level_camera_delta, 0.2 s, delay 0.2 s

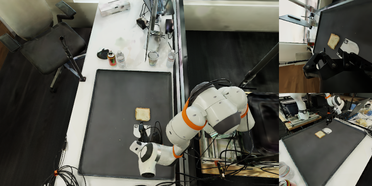R 15 1163 337, -5 47 88, 27 86 -44, 58. Camera 1272, -1 89 45, 100 1 0

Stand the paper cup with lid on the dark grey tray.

R562507639510465446530
